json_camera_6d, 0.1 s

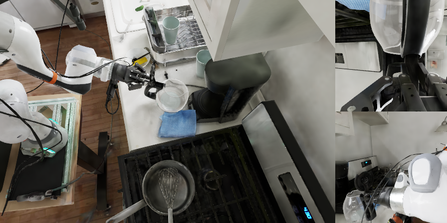R -73 -134 937, 96 24 14, 16 -89 42, 20. Camera 958, 0 -44 -90
{"arm": {"position": [-0.073, -0.134, 0.937], "rotation": [-0.223, 0.381, 0.897, 0.162, -0.893, 0.420], "gripper": 0.020}}

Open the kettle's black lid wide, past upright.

{"arm": {"position": [-0.089, -0.133, 0.958], "rotation": [-0.080, 0.429, 0.900, 0.133, -0.890, 0.437], "gripper": 0.000}}
